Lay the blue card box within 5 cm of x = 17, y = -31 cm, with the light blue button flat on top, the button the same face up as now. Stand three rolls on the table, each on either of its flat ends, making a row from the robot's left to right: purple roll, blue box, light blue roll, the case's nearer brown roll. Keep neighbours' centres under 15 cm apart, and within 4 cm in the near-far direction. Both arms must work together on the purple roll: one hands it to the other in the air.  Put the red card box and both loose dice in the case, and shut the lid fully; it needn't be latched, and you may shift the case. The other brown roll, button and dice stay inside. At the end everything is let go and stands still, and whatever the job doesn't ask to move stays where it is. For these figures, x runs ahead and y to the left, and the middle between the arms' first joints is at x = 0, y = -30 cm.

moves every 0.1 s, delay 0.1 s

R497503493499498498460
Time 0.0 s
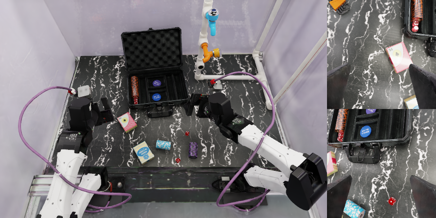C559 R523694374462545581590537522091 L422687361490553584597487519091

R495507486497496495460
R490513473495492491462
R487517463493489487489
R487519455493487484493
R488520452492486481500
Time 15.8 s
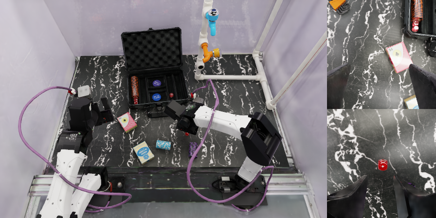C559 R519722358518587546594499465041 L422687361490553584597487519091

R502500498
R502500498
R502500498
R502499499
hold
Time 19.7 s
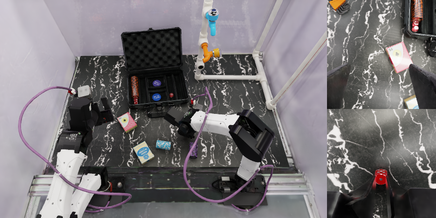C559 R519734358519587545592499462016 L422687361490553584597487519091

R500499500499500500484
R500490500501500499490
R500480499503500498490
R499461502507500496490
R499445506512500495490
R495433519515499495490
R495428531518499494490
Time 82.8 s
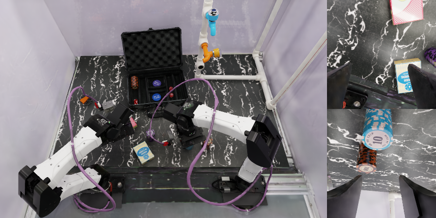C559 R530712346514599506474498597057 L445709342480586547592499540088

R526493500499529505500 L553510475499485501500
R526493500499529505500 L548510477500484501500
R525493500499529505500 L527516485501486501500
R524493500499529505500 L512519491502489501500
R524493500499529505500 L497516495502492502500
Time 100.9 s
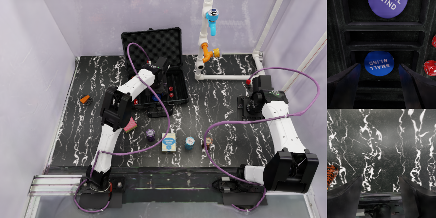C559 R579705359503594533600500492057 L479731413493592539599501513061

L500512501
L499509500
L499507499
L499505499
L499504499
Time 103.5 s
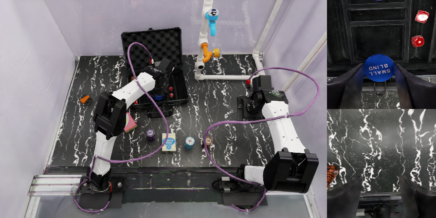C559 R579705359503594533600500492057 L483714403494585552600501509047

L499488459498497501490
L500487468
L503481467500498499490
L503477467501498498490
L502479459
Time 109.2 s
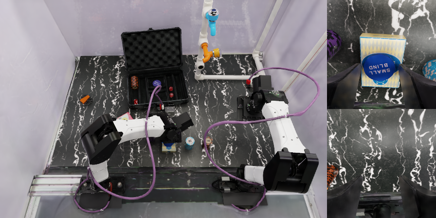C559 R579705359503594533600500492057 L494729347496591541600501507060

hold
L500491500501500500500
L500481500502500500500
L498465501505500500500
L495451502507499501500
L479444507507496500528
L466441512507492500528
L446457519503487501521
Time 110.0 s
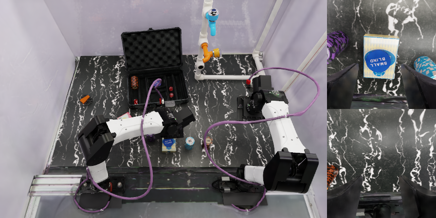C559 R579705359503594533600500492057 L493715350496588547600499509086

L434473526500483502500
L429488529498482502500
L429497526497484502500
L431502521496486502500
L435503520496487501500
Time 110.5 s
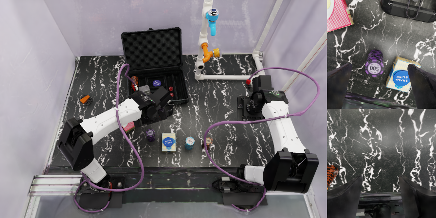C559 R579705359503594533600500492057 L467707363482588545593500537087

L438503520495488500500
L440504521495489499500
L451514517497492499500
L461523515500494499500
L482531508502499499500
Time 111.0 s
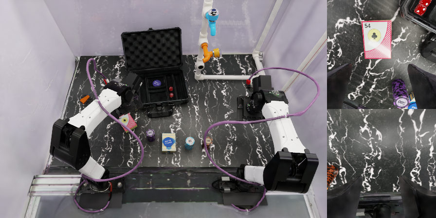C559 R579705359503594533600500492057 L441709373470588536582504558087

L496531505504503499500
L504521505505504499500
L505511506505504498500
L505503506504503498500
L504502503503503499500
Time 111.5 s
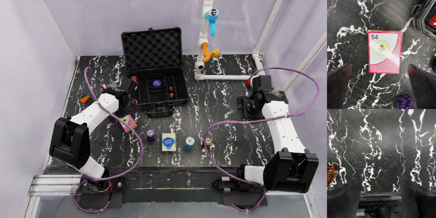C559 R579705359503594533600500492057 L440717374470588538581502558087

L503502500501503500500
L502503499501503500500
L502502498
L502501498
L502498500
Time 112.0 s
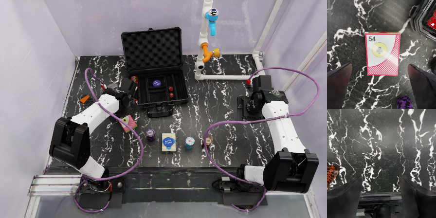C559 R579705359503594533600500492057 L440718374471587539582503556087

L501496501
L500497500
L500499500
hold
hold
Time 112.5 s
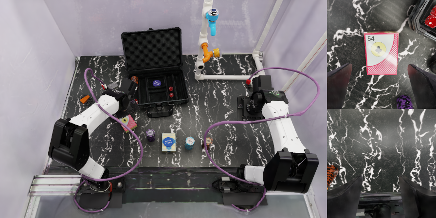C559 R579705359503594533600500492057 L440717374471587540583501556087

hold
L502509500
L503517501
L503526501
L503529501
L503529502
L503524504
L503517505
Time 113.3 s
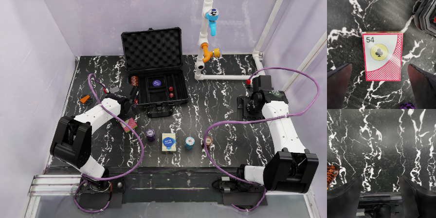C559 R579705359503594533600500492057 L440726373471587540583502555087

L503514504
L502513503
L501515501
L501516501
L501516500
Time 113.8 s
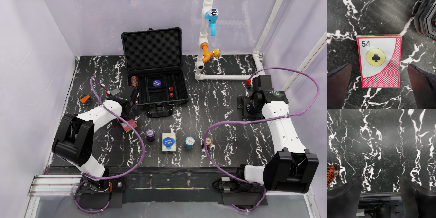C559 R579705359503594533600500492057 L441729374472587541583501555087

L501514501
L501511500
L501508500
L500507500
L500507499
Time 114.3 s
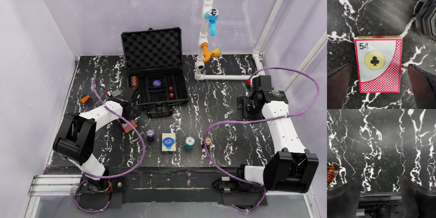C559 R579705359503594533600500492057 L441731374472587541583500555087

L500507499
L500506498
L500504499
hold
hold
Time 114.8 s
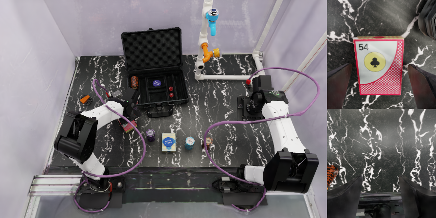C559 R579705359503594533600500492057 L441733374471587540583502555087

hold
L500500500500499500460
L500500500500499500460
L500500500500500500460
L500500500500500500460
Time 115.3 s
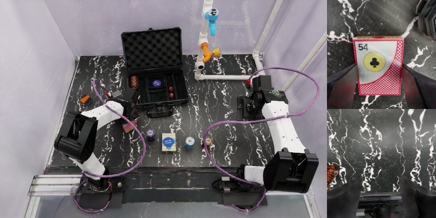C559 R579705359503594533600500492057 L441733374471587540583502556065

L500500500500500500460
L500500500500500500460
L500489500
L500479500
L501460502
L503440506
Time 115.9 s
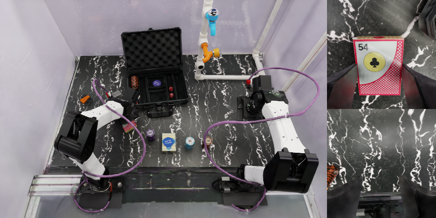C559 R579705359503594533600500492057 L441732373470588538583504556065

L511428521502503499490
L517425529503506499490
L519445531500512500490
L520469528496516502490
L519487526493520503490
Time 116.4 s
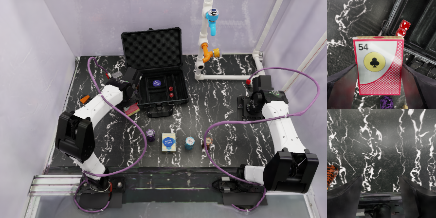C559 R579705359503594533600500492057 L447709387475585546586498551065

L514493516494516502490
L517490522497516500490
L520487527499516499490
L525486538500518499490
L522489531501515499490
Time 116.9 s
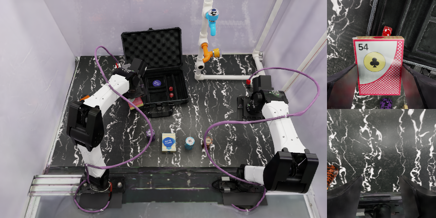C559 R579705359503594533600500492057 L454709398480587545593502537065

L521496529500517499490
L521500528500519499490
L525501536501521498490
L521510531502516498490
L517513525503511497490
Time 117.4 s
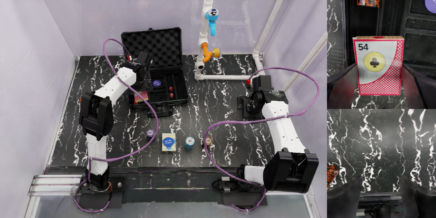C559 R579705359503594533600500492057 L460715408487589544598504520065

L512512518504507497490
L511508516504505497490
L509507514504504497490
L508507510503504497490
L507507508503504497490
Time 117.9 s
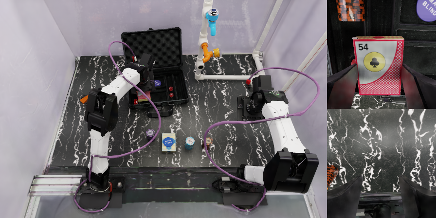C559 R579705359503594533600500492057 L462722412489589545598504517065

L506505506503504497490
L506504507503504497490
L506503507503503497490
L505503507503503498490
L505502506502503498490
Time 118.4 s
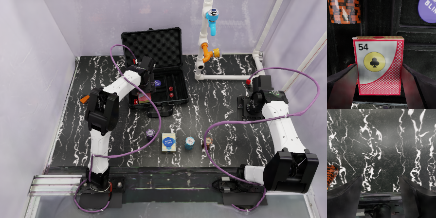C559 R579705359503594533600500492057 L462726412489588546599503516065

L505500505502503498490
L504498505502503498490
L504498504502503498490
L504498504501503498490
L504498503501503498490
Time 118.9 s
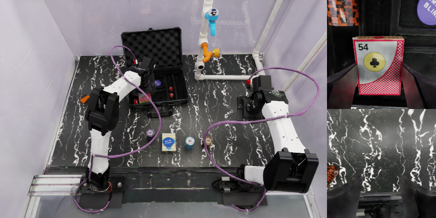C559 R579705359503594533600500492057 L463726412490588547599503516065

L503498503501503498490
L503498503
L501498502
L501498501
L500498501
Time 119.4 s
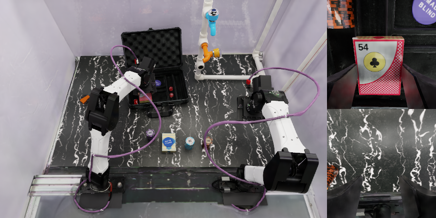C559 R579705359503594533600500492057 L464726413492588547599502513065

L499498501
L499498501
L499498501
L499498501
L500498501
L500498501
L500498501
hold
hold
L501498500
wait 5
L500498500500500500514
L500499501500500500514
L500499500500500500513
hold
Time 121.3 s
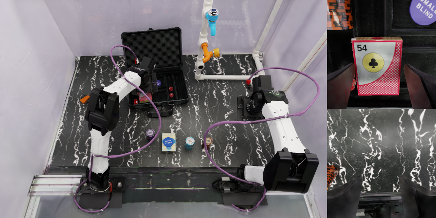C559 R579705359503594533600500492057 L464726414493587548599500513078

L498500498
L498500497
L498500497
L499490498502499502500
L498480498506499502500
L496464500513499503500
L495449503519499504500
L491449515523502500513
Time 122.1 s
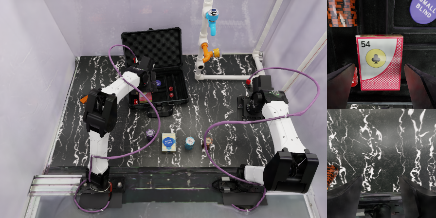C559 R579705359503594533600500492057 L463720412492584553599500514078

L488455525525506496513
L479473535524509492510
L474485542522512489500
L481491537517510491500
L486488538518513490500
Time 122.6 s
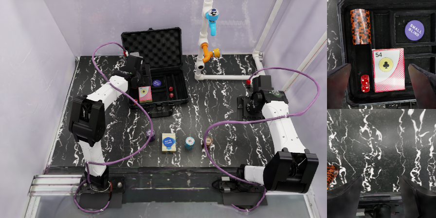C559 R579705359503594533600500492057 L453710420502570571599489508090

L491483539521516488500
L498486530518515490500
L490485533519514489500
L486485537520515488500
L492488531517513490500
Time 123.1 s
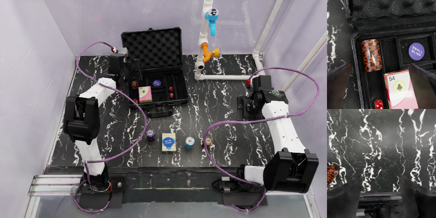C559 R579705359503594533600500492057 L447706430519554582597476493090

L489494533517514490500
L489500533517516489500
L495503527514515491500
L491499530516516490500
L486490534519516489500
